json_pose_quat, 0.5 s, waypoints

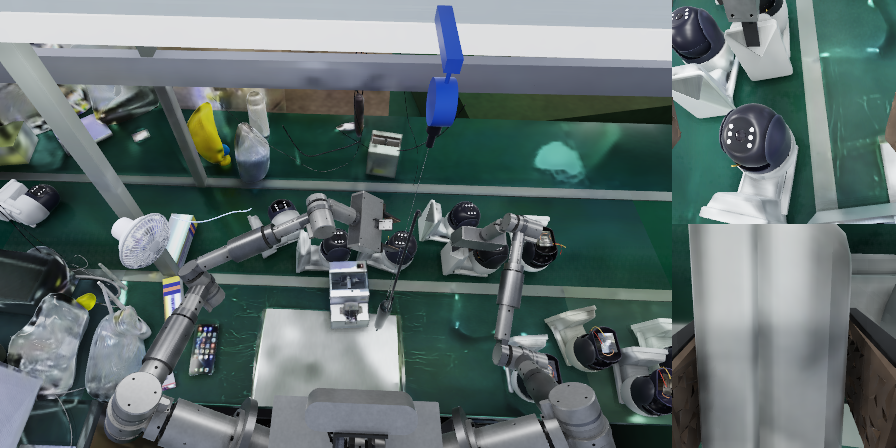R 638 -380 127, 25 18 -95, 1 -98 -18, 40. L 524 -109 381, 16 -70 -69, -96 5 -27, 78. Camera -103 36 1376, 55 2 -83, 4 -100 1
{"right": {"position": [0.638, -0.380, 0.127], "rotation": [0.091, -0.988, 0.008, -0.127], "gripper": 0.040}, "left": {"position": [0.524, -0.109, 0.381], "rotation": [0.182, 0.594, -0.702, 0.347], "gripper": 0.078}}

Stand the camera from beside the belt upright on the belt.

{"right": {"position": [0.640, -0.381, 0.127], "rotation": [0.091, -0.987, 0.007, -0.129], "gripper": 0.062}, "left": {"position": [0.526, -0.108, 0.379], "rotation": [0.181, 0.596, -0.701, 0.347]}}
